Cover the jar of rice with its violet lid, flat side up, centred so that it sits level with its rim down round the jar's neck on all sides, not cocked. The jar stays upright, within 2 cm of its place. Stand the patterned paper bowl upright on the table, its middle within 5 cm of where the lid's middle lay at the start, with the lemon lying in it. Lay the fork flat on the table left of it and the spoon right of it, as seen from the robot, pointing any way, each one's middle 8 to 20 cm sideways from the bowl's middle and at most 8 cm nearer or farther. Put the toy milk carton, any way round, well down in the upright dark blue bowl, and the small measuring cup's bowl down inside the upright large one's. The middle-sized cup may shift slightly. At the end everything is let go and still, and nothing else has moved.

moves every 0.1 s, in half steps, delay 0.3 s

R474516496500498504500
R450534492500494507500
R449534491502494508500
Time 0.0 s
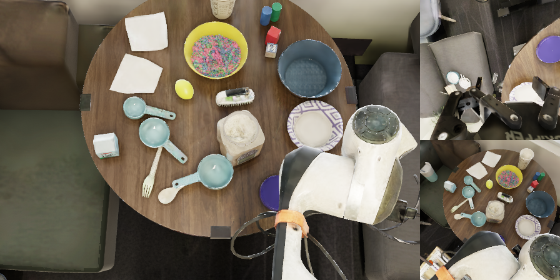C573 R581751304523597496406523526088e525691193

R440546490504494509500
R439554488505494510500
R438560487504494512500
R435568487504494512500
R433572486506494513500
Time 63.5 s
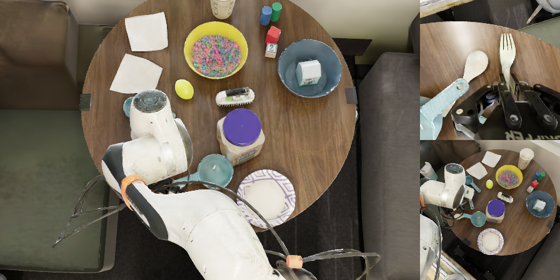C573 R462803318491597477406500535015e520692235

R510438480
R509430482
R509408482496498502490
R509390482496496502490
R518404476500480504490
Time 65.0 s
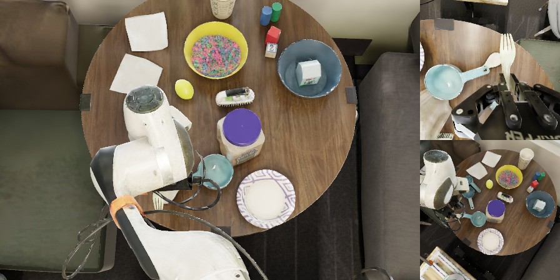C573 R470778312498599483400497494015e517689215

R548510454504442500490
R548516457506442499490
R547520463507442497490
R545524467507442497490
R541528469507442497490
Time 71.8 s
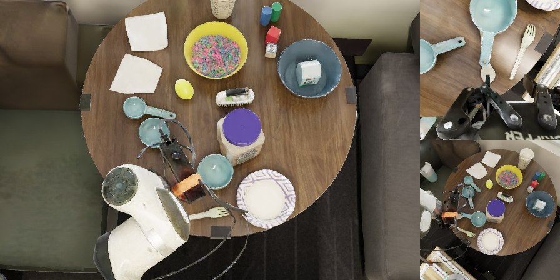C573 R477785300518598510549500413063e524691193

R480528516496490502500
R484526514497492501500
R484526514499494502500
R487526513499494502500
R487526513500492500500
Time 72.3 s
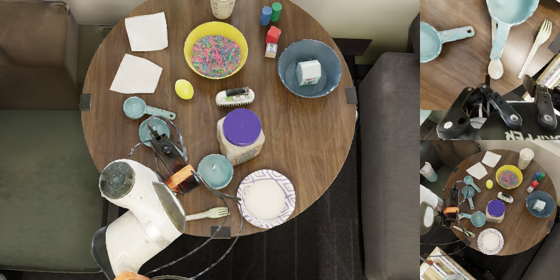C573 R473789303515598510556500417063e523690198

R492522509
R494518506
R497514505
R497512505
R497512505
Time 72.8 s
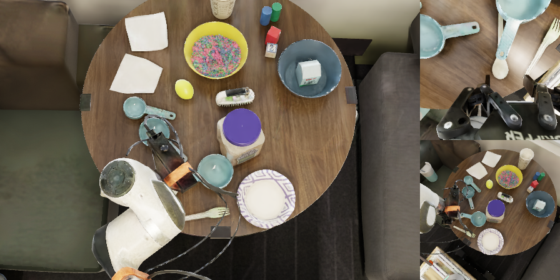C573 R471792304514598510559500419063e522689201

R498510503
R498508503
R499504502
hold
hold
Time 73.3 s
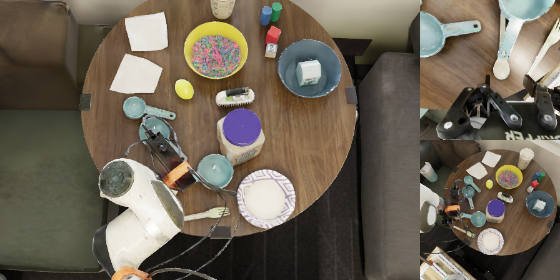C573 R471793305514598510560500420063e522689202

hold
hold
hold
hold
hold
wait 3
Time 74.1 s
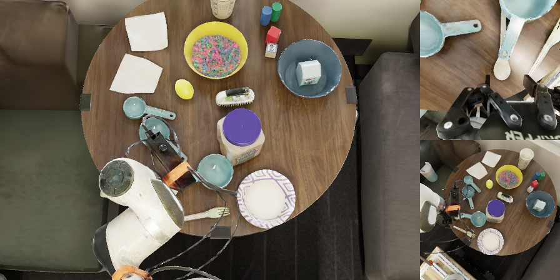C573 R471794305514598510560500420063e522689203

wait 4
R505518503498502499500
R508534505
R510546506
R508544505
R508544505
R507538507
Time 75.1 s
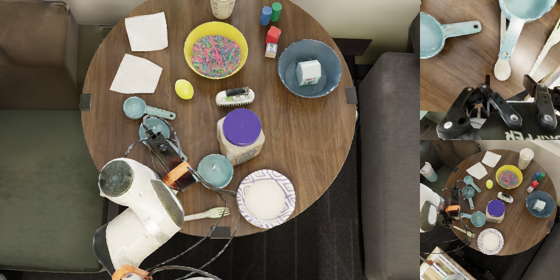C573 R471795305515598510559500419063e522689203

R507536507
R508532505
R508530505
R508530505
R507526504
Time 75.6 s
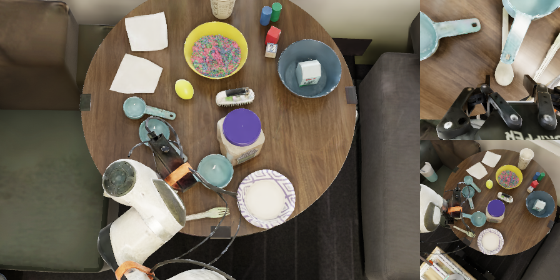C573 R472800306515598510559499419063e521689206

R508526503
R508524503
R508520503
R508518503
R507514504499502502460
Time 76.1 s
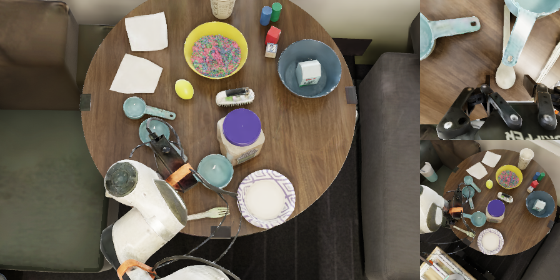C573 R472803306515598510559499419063e521689208

R507514504499502502460
R505514503500502500460
R505514503500502500460
R504512500500502500460
R503512499500500500463
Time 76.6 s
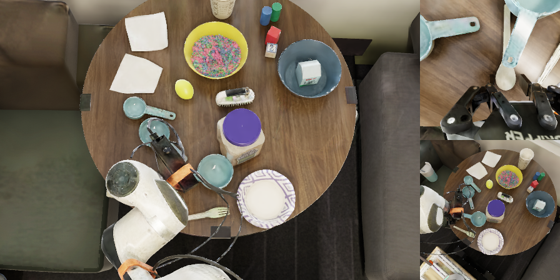C573 R472804306515598510559499419040e521689208

R504510498500500500463
R502510497498500499463
R503510495
R503510495
R503510495
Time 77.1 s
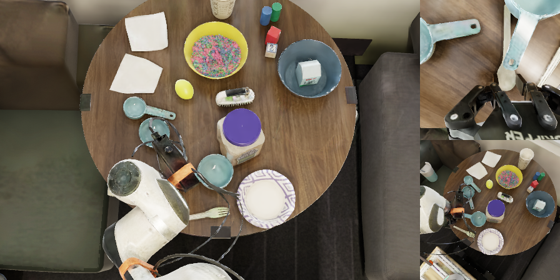C573 R473804307514598510558500419037e521689209

R503510495
R503510495
R503510495
R503510495
R503510495
R503510495
R503510495
R503510495
R503510495
R490510496
R479510496498504499490
R452510501497518501490
R427510506497528501490
R432510507496524500490
R434510511493524500490
R440508512493526500490
R445508513494526498490
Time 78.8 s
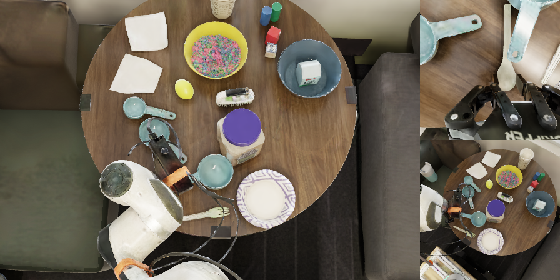C573 R468804308515598511551502414037e520689211

R449506513492522497490
R457506508492518497490
R462506507492514497490
R469506504492512497490
R472506503494512498490
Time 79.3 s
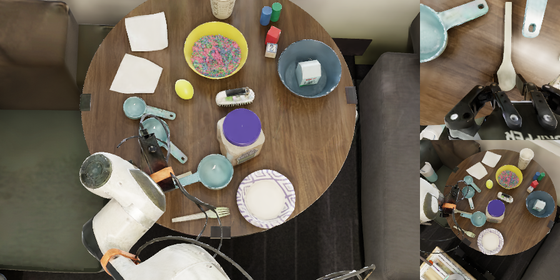C573 R459804310515598509538503407038e517690219

R472504503495512497490
R473504502495510497490
R473504502493508496490
R478504498492506497490
R483504497494504498490
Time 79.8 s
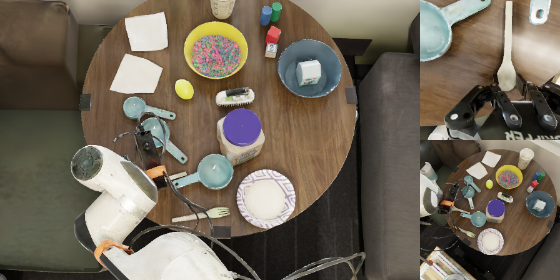C573 R455805312515599507530503405038e516690224

R487504494495502497490
R490504494495502497490
R491504492495500497490
R491504492495500497490
R491504492495500497490
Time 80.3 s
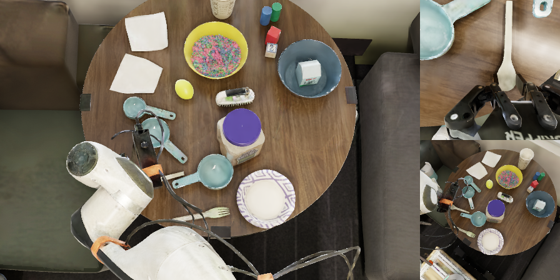C573 R453805313516599507527502404038e515691227

R491504492495500497490
R491504492495500497519
R491504492495500497519
R491504492495500497519
R490500494495500497512
R500500500500500500500
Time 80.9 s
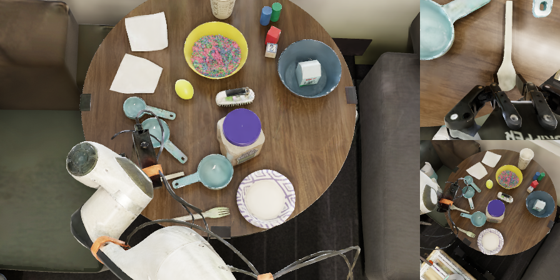C573 R453805313516599506527502404045e515691227

R500500500
hold
hold
R512464503499500502481
R525428506499500502481
R539422510498500503484
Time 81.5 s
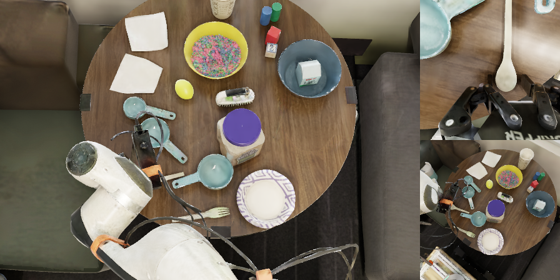C573 R453806313516599505527501404056e515691228

R545426507495498504494
R544440502495498504500
R538452496495496504500
R530462490495496504500
R525466487495496504500
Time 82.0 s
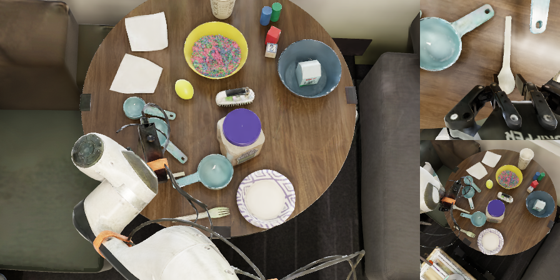C573 R457800316516599506526502403037e516691225

R523468486495496504500
R523470486495496504500
R524470484495496504500
R522470483495498504500
R518472483495498504500
